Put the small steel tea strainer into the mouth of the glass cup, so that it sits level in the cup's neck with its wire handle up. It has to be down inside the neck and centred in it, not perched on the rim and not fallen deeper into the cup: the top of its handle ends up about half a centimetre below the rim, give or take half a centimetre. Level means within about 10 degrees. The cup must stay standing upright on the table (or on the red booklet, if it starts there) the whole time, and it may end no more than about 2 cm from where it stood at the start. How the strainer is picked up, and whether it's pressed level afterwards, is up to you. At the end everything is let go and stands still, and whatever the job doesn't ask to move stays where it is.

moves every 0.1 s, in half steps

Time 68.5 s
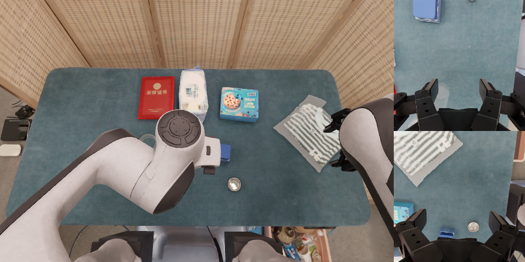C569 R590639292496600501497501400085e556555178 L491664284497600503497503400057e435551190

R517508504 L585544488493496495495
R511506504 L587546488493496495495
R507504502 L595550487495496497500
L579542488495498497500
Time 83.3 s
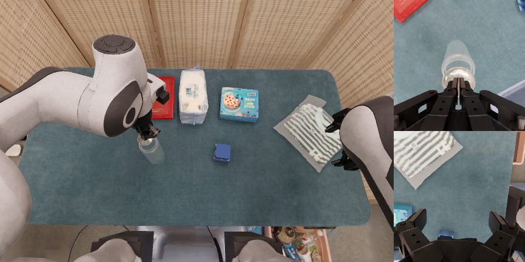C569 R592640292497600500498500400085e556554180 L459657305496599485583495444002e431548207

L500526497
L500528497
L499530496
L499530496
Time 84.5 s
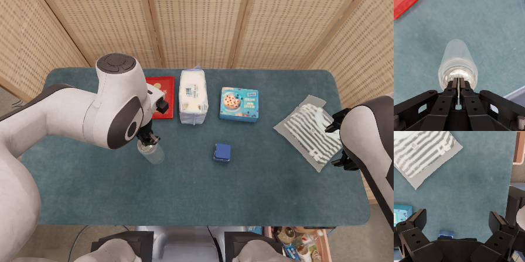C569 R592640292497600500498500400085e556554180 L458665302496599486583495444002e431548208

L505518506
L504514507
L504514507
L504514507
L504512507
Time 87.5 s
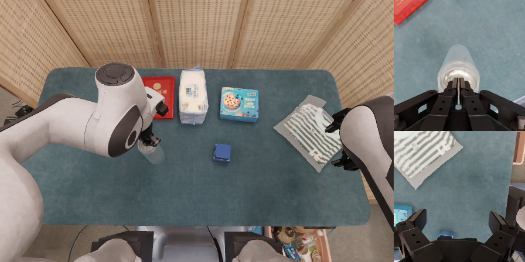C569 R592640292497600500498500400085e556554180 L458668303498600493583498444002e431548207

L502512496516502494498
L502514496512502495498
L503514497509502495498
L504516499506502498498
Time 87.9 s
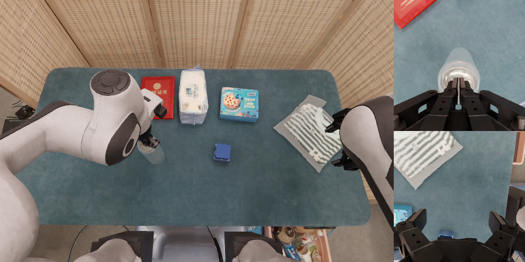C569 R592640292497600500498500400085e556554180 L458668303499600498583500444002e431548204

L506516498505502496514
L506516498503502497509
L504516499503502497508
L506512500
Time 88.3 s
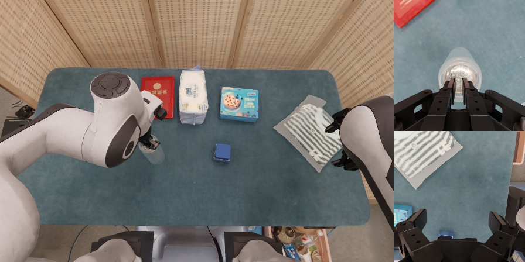C569 R592640292497600500498500400085e556554180 L458669303499600498583500444011e431548204

L507508502
L507502502
L505500503
L505498503
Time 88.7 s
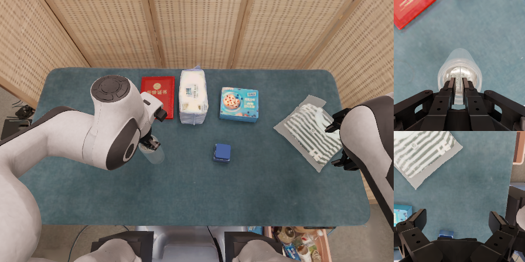C569 R592640292497600500498500400085e556554180 L458670303499600500582500443011e431548204

L504498502
L506498500
L506498500
L506492500
L504486502
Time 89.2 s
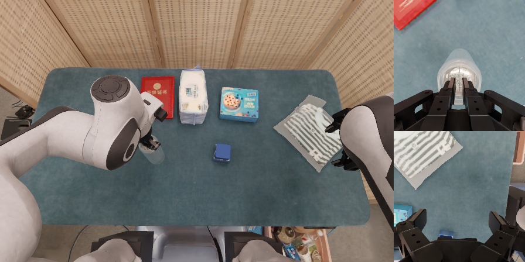C569 R592640292497600500498500400085e556554180 L459670303499600500582500443011e431548203

L503472500
L503460500
L500442497
L499426493
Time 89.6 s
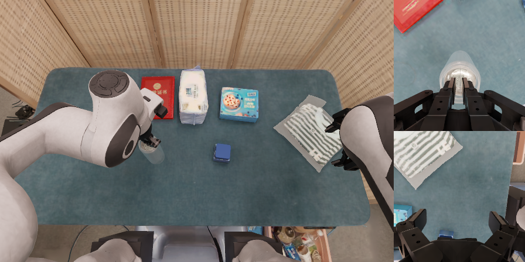C569 R592640292497600500498500400085e556554180 L459666304500600500582500443011e430549202

L498414491499498498540
L497408490499498498540
L495416488499498498540
L495428488497500500540
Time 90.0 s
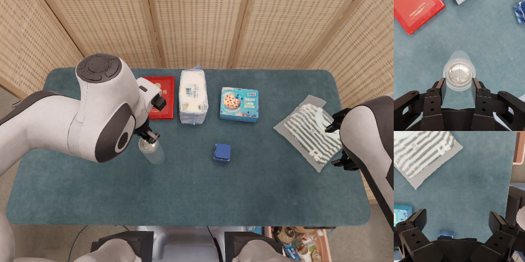C569 R592640292497600500498500400085e556554180 L460654304500600501582500443042e429549196

L494452490497500500540
L494474490496498501537
L494488490496498501525
L494494490496498501513
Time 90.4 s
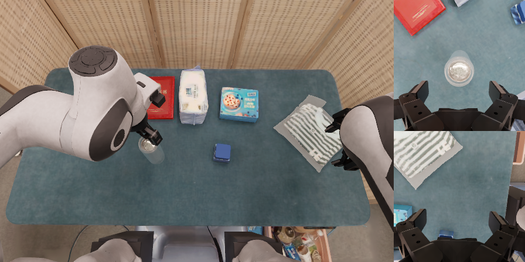C569 R592640292497600500498500400085e556554180 L460651304500600501582501443084e428550194

L492494491
L492494491
L493492492
L495492497
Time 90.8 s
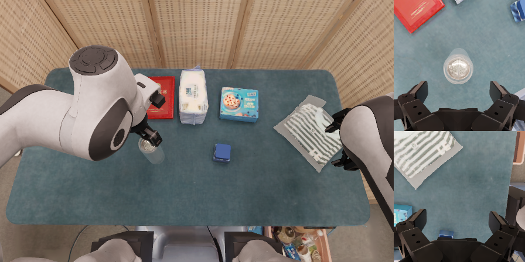C569 R592640292497600500498500400085e556554180 L459651303500600500582500443085e428550194

L496492498
L494496500
L497498500
hold
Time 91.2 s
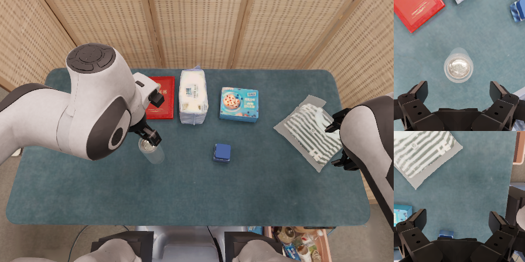C569 R592640292497600500498500400085e556554180 L459650303500600500582500443085e428550193

hold
hold
hold
hold
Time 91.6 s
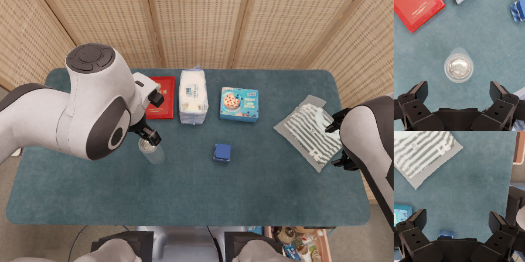C569 R592640292497600500498500400085e556554180 L459649303500600500582500443085e428550193

hold
hold
hold
hold
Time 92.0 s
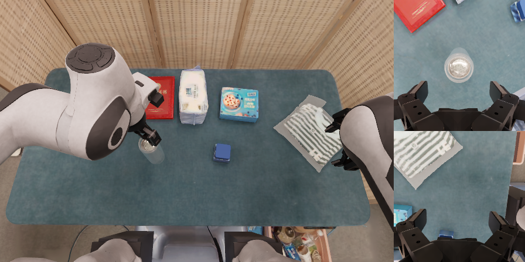C569 R592640292497600500498500400085e556554180 L459649303500600500583500444085e428550193

hold
hold
hold
hold
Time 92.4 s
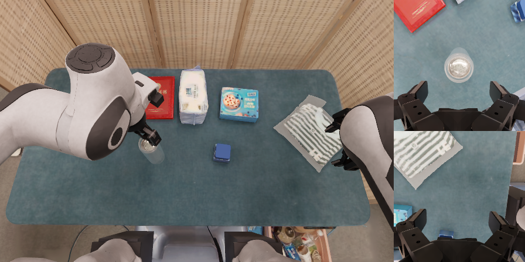C569 R592640292497600500498500400085e556554180 L459650303500600500583500444085e428550193

done
